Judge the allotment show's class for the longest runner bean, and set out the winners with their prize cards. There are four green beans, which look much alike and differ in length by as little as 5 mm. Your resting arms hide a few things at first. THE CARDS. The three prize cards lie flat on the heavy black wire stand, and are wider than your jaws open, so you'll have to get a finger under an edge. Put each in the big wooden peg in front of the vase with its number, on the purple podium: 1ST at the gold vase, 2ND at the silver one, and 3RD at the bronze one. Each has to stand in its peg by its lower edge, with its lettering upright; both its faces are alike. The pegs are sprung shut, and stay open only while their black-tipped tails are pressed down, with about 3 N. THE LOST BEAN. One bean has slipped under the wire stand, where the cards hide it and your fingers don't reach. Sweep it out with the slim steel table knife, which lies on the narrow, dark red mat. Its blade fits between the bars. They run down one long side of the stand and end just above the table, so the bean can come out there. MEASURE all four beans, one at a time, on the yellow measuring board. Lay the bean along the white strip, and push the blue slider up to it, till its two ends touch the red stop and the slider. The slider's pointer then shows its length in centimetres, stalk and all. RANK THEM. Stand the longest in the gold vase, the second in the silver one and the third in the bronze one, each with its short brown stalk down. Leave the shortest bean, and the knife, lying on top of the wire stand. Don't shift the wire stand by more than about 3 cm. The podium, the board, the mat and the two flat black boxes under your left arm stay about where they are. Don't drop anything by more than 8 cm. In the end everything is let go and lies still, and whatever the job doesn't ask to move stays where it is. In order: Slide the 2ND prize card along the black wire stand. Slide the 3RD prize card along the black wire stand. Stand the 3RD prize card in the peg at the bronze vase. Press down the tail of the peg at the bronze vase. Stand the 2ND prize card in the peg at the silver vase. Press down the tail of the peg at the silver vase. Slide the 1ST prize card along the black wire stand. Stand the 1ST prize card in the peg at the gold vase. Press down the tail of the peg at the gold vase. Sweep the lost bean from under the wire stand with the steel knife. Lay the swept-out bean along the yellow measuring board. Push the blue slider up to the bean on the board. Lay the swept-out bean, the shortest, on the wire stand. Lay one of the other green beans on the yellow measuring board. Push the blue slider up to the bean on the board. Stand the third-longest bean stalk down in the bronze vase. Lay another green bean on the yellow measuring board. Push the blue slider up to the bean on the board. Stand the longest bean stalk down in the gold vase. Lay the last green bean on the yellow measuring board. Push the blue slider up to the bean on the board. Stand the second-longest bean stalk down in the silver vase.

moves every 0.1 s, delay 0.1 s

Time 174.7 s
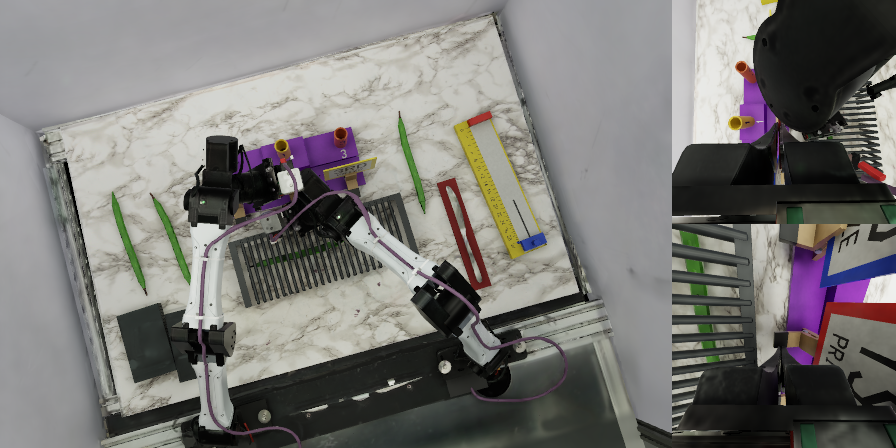C583 R473826301444582509468468589000 L469794308576561524526505404002

R496496502 L500494501
R496496502 L500494501
R496496502 L499495499
R496496502 L500495499
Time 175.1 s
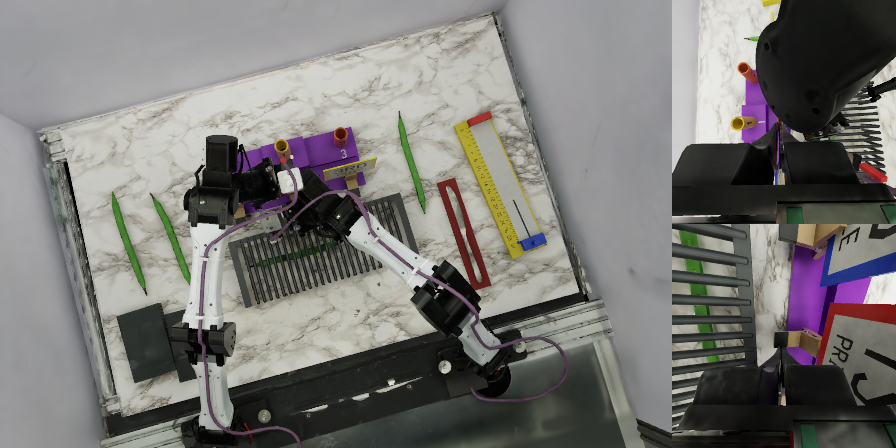C583 R473826301444582509469468589000 L469794309576560525526507404002

R497496502 L500496499
R497496502 L500497499
R497496502
R496496502
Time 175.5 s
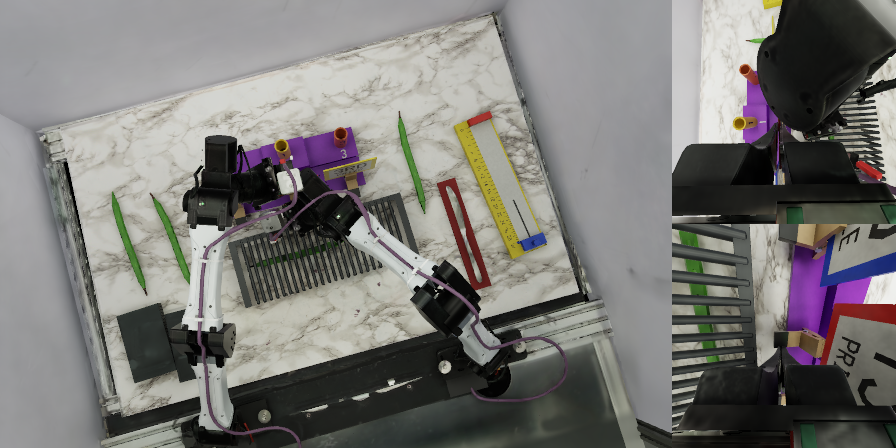C583 R473826301444582509469468589000 L469792309576560525526508404002

R496496502
R497497501
R498498501
hold
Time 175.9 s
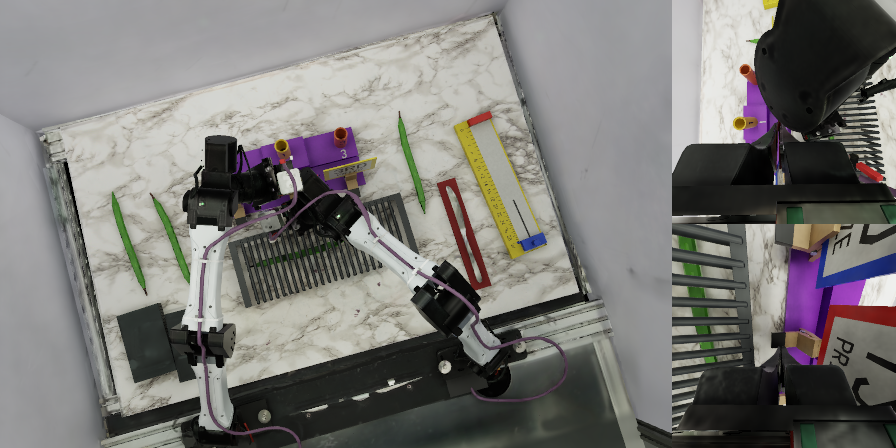C583 R472826302443581510469467589000 L469792309576560525526508404002

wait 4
R500503498
R500505498
R501508498
R502511498
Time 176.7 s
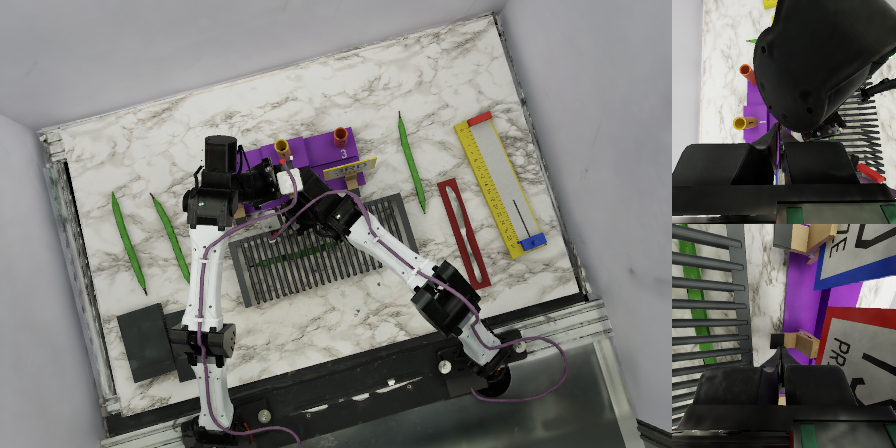C583 R472825302442581510469466589000 L469792309576560525526508404002

R504515497
R505519495
R506520494498500497500
R506521494498500497500
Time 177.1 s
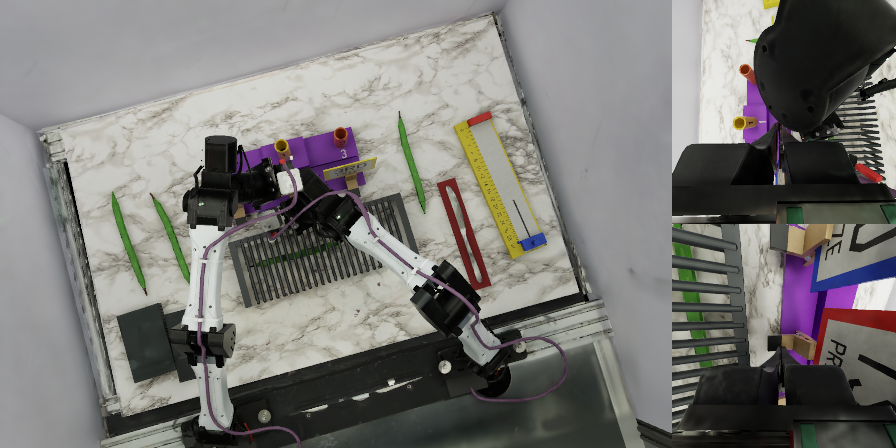C583 R471826303440579512470464588000 L469792309576560525526508404002

R507522494498500497500
R509524494498500497500
R510524493497500496500
R511523492496500495500
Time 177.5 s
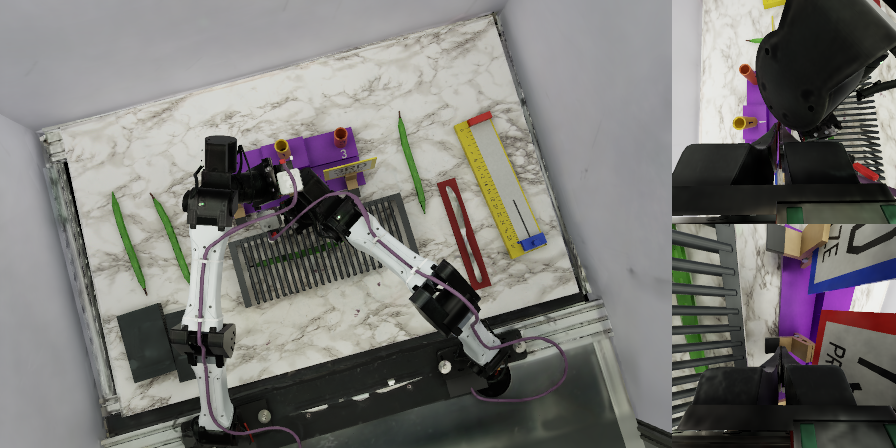C583 R470826303439578513470462588000 L469792309576560525526508404002

R510521491496500495500
R511521490496500494500
R511521490496500494500
R511522491496500494500
R511521492496500494500
R511520492496500494500
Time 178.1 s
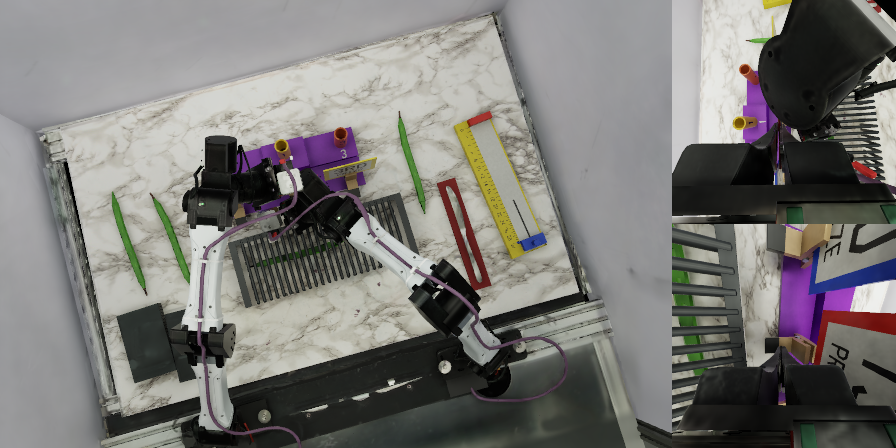C583 R470827304438578513471462588000 L469792309576560525526508404002

R511518491496500494500
R511517492496500495500
R510516492496500495500
R510516493496500495500
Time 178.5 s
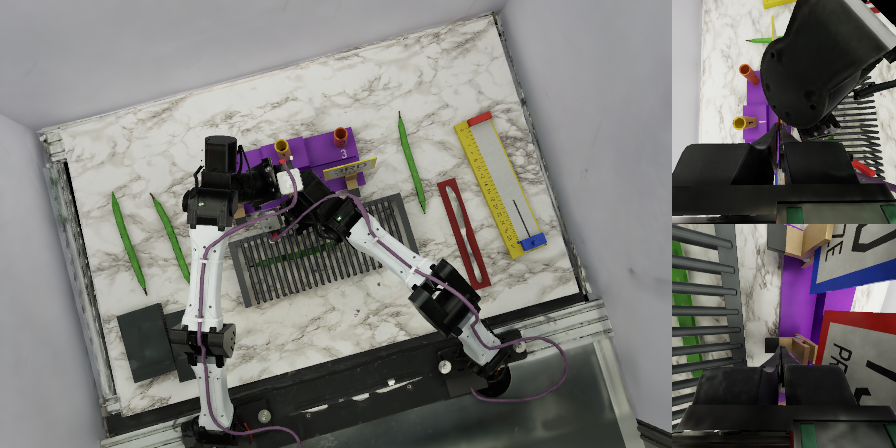C583 R470827304438577514471461587000 L469792309576560525526508404002

R510516492496500494500
R510516492496500494500
R509516492496500494500
R510516492496500494500
R510516492496500494500
R510516493496501494500
R510516493496501494500
R510516493496501494500
R510516493496500494500 L500504500
R510516493496500494500 L499506501
R510516493496500494500 L499509501
R510516493496501494500 L499511501
R510516492496501495500 L500511501
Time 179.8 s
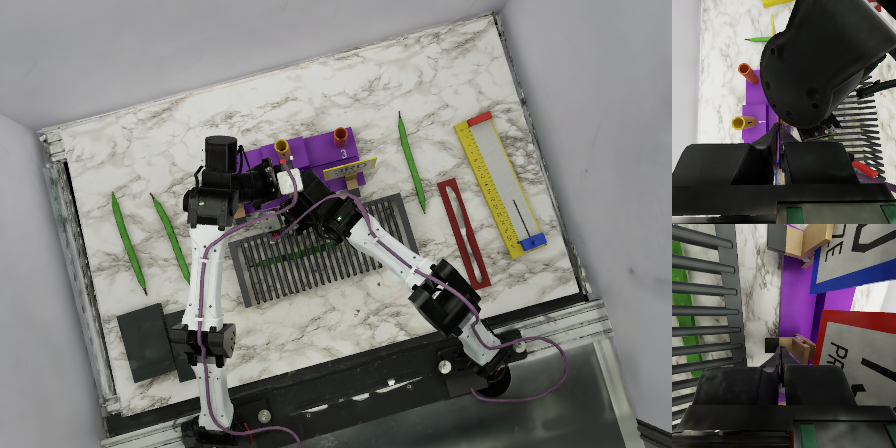C583 R470827304438577514471461587000 L469794309576560525526507404002

R510516493496501495500 L500507502
R510516493496500494500 L500506501
R510516493495500494500 L500503500
R510516492495500494500
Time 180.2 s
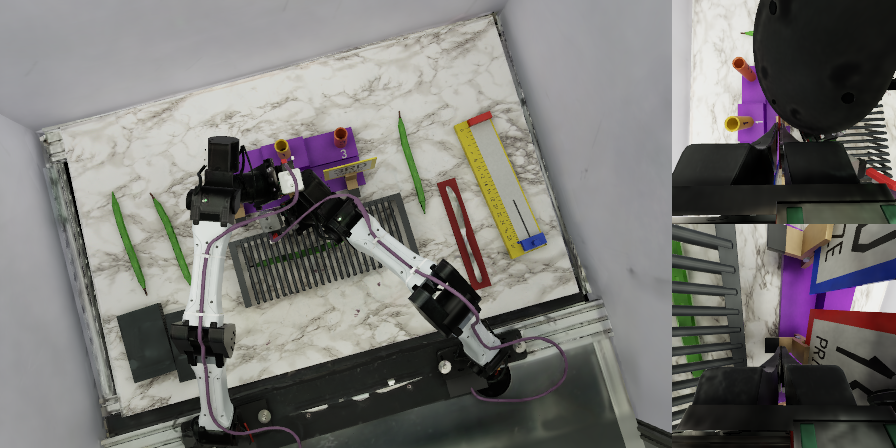C583 R470827304438577514471461587000 L469799309576561524526505403002

R510516492495500494500 L500493499
R509516492495500494500 L500493499
R510516492495500494500 L500493498
R509516492495500494500 L500492498
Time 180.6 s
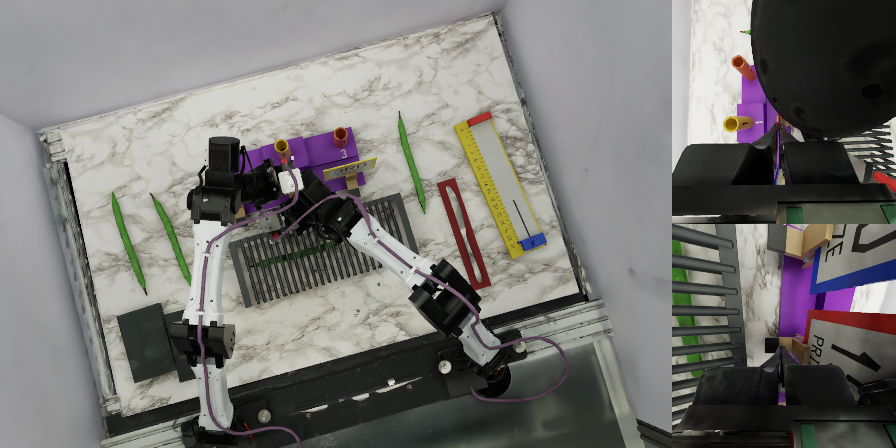C583 R470827304438577514470461587000 L469800310576561524526506404002

R509516492495500494500 L499492498
R509516492495500494500 L499493498
R510516492495500494500 L500493499
R510516492495501494500 L500495500
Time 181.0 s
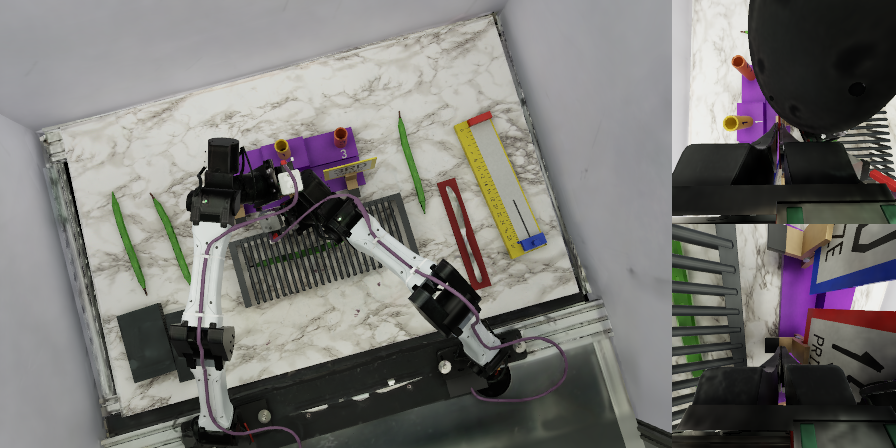C583 R470827304438577514470461587000 L469799309576561524526506404002

R509516492495500494500 L501496501
R509516492495500494500 L500499501
R510516492495501494500
R510516492495501494500
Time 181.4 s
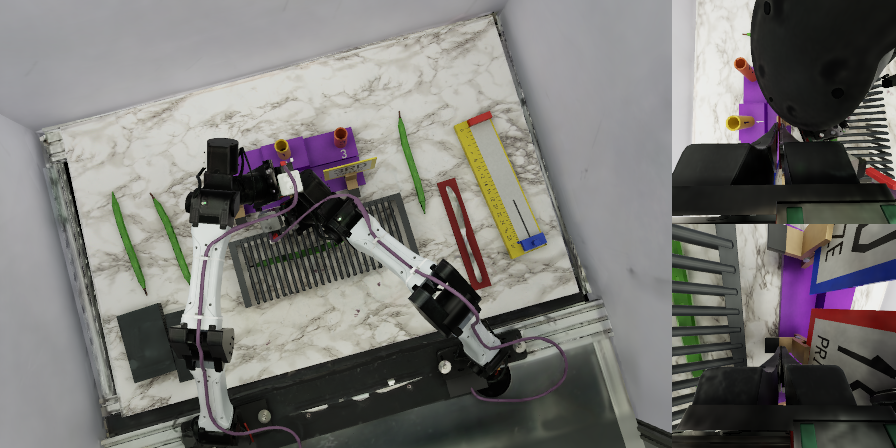C583 R470827304438577514470461587000 L469798309576560525526507404002

R510516492495500494500
R509514493496500496500 L501503501
R508513493496499497500 L501505502
R508511493497499498500 L501507502
R507509493497498499500 L500510502
R508505492498497501500 L500509501
R510500492498497502500 L500507501
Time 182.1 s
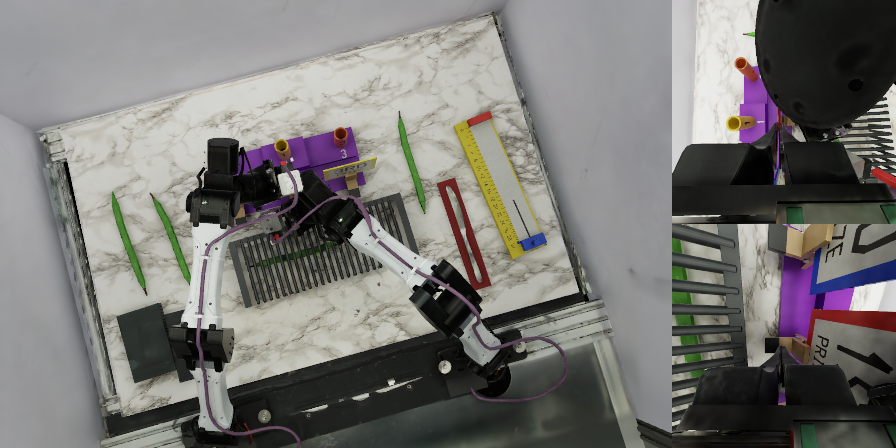C583 R470827303437576514470459586000 L469799310576560525526508404002

R513495492498497503500 L500505501
R515490493498497503500 L500504500
R514490494498498502500 L500504500
R511490497 L500504500
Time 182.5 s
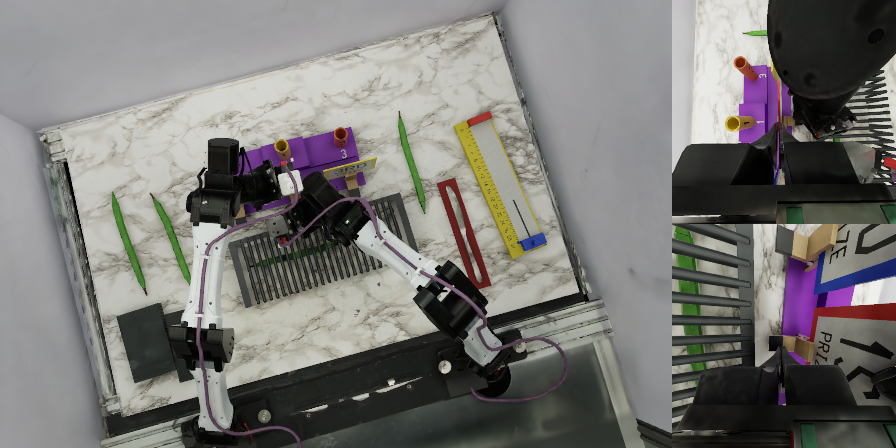C583 R472828302433573511469458585000 L469800310576560525526508404002

R517481500 L500503500500500500532
R521469500 L500501500500500500532
R528460499 L500501500499500500527
R534452499
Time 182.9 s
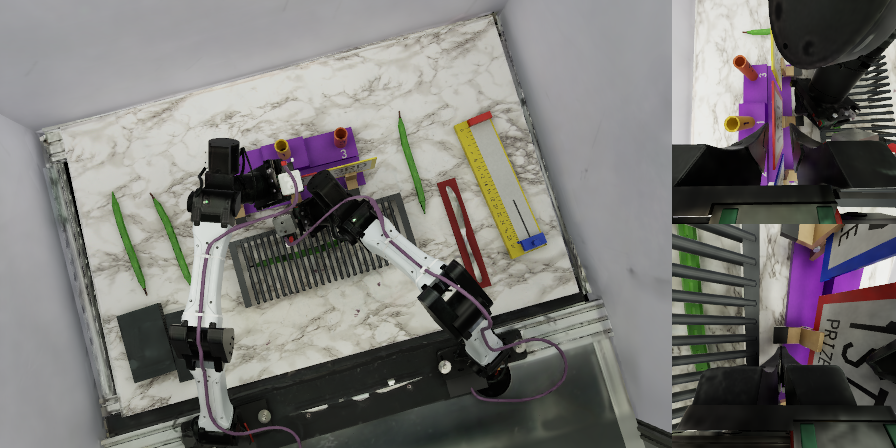C583 R475828302434574511468459585000 L469801310576560526526508404031

R534446498500502502500 L494489497500500500500
R531443497500504502500 L488480495502500500500
R533442501500512501500 L483470493
R538443503499520499500 L480464492503500501500
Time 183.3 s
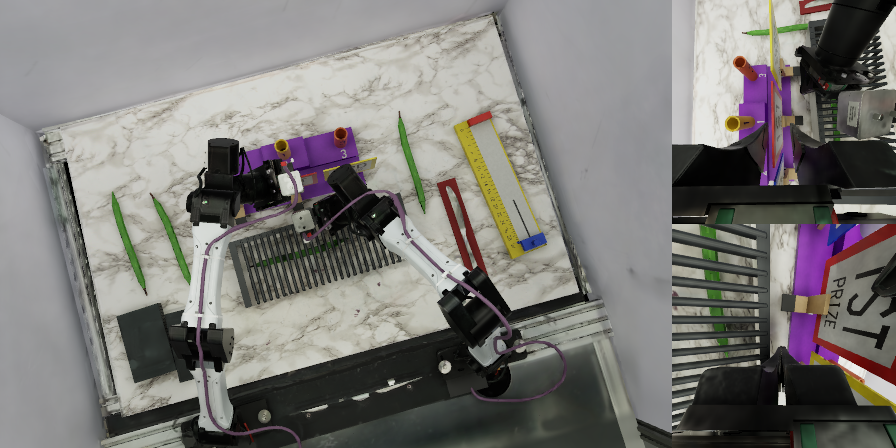C583 R488824301438578509469466589000 L468800310576560525526508404033

R544446505498529496500 L478457491504500501500
R548449507497535494500 L479461487503501501500
R551453507497538493500 L480468479
R553455507497540494500 L481473473498501500500
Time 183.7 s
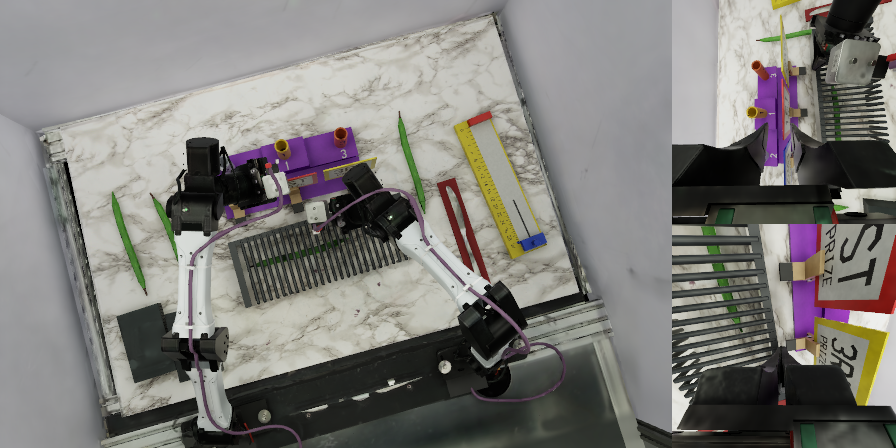C583 R501816299449584515488476596000 L461786309574559531526517405033

R556455505498542496535 L481478465495499499500
R557454503500543499535 L483478458495498499500
R560459496503544503529 L486479457495493500508
R563467488503544506500 L490483462497488501508
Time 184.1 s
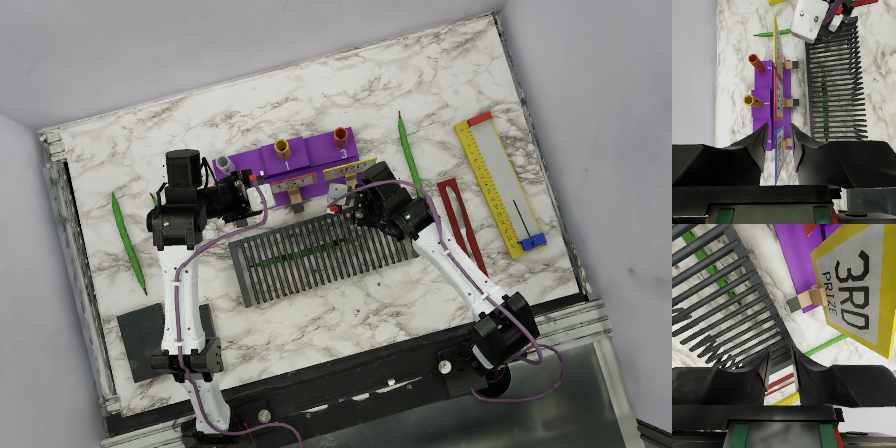C583 R515813298463590521516484597034 L456781302573561530527515405033

R565476481505543510500 L491494470498480502506
R562479482508542513500 L489504478498473503500
R559482484512541516500 L488509484499466501500
R555481488515541517500 L488508487501462499500
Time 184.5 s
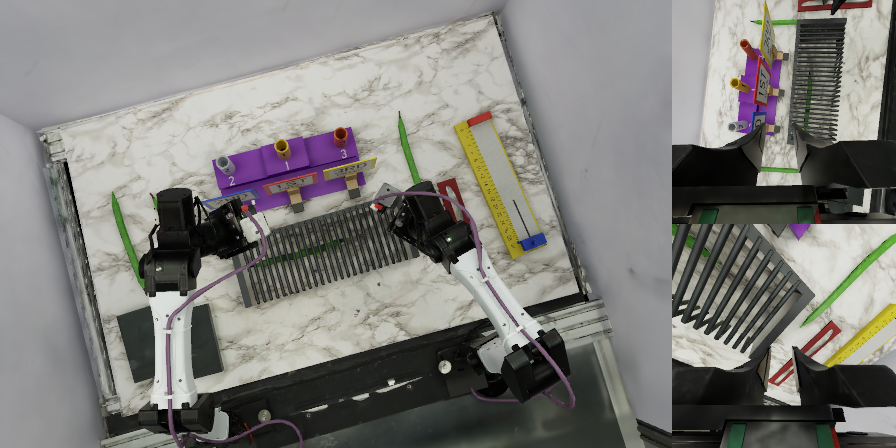C583 R539814286474592529557490581035 L452777285565565539543511410040

R553482491517541518500 L490506489503460495500
R553483492517540518500 L489503491506459492500
R549490493516536516500 L488501493508459488500
R544496494515531515500 L488501493509460485500
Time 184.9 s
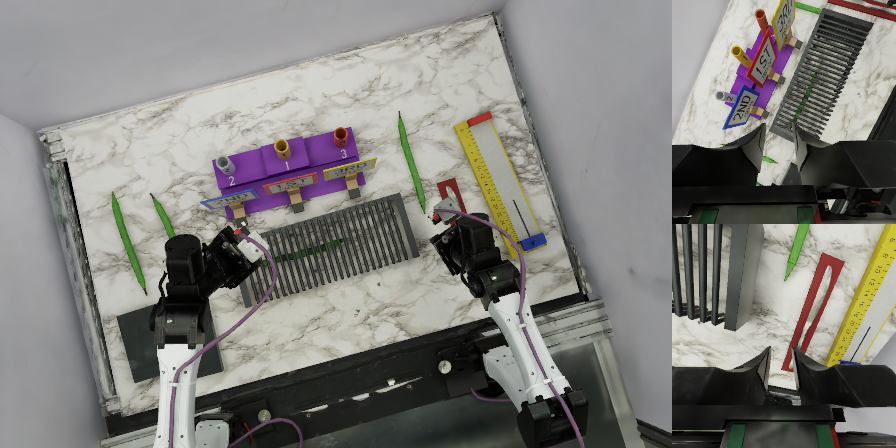C583 R559816275480588543586495551035 L449781274549564559571510430040

R530506499514520511500 L489499494510461483500
R520514503513512508500 L490498495511463481500
R509515509514504505500 L493495503509472485500
R506513515515500503500 L494494510507482490500
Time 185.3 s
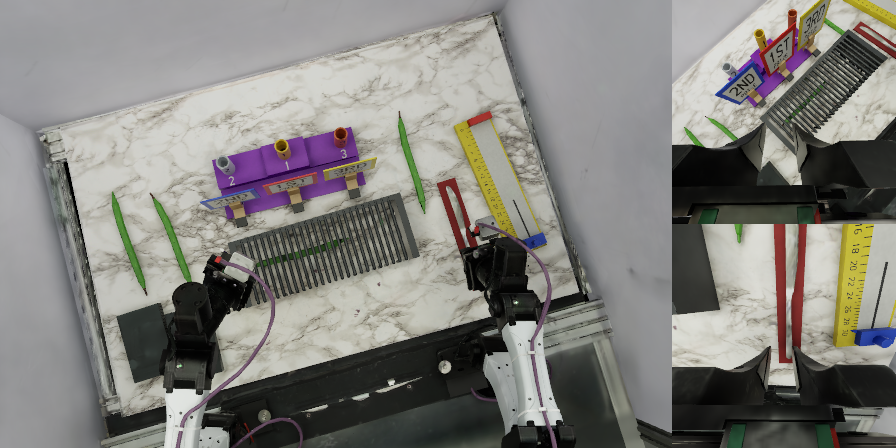C583 R570826267484587547596503528035 L446783266534554577591503458040

R504504523517499501500 L496493516505489494500
R503496529518498500500 L498500514503493497500
R502499527515498499500 L499503511501495498500
R501502525514498499500 L500505509500497499500
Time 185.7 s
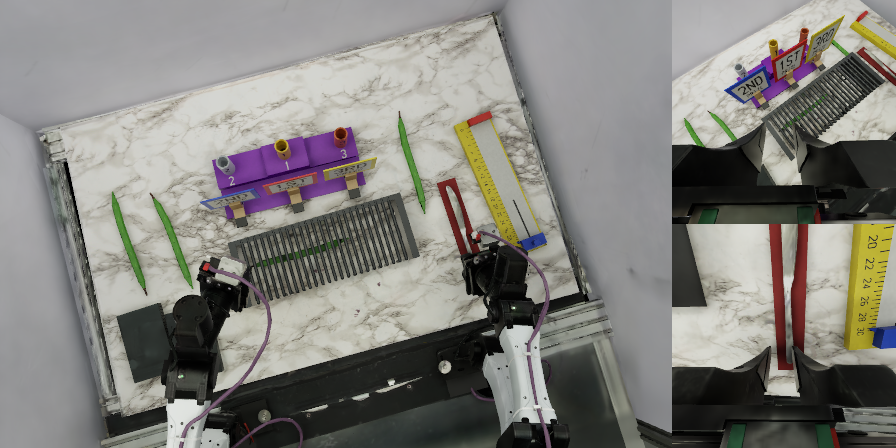C583 R571833266482584551596504527035 L445780268528548583595500468040

R501499523512498499500 L501505508
R500500500500500500500 L500500500500500500500
R500500500 L500500500
R499499500 L500498498
